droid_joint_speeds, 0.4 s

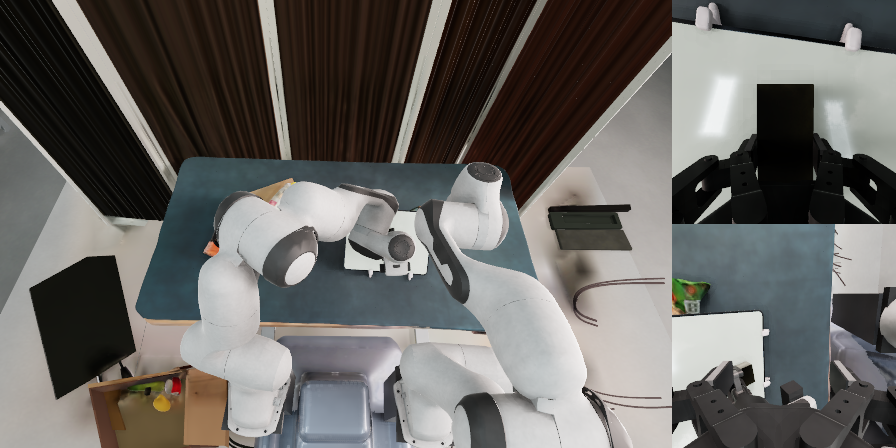R joints 0 -40 -1 -154 0 113 45, 328 -253 307, -2 1 -100, -100 1 2, 85. L joints -14 18 -29 -131 77 154 19, 435 -133 115, 50 -3 -87, -10 99 -9, 44. Camera -162 29 1205, 52 2 -85, 6 -100 2

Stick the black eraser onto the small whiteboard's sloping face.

[0.00, 0.00, 0.00, 0.00, 0.00, 0.00, 0.00, 0.00, -0.01, 0.00, 0.01, 0.00, -0.01, 0.00, 0.00, 0.95]
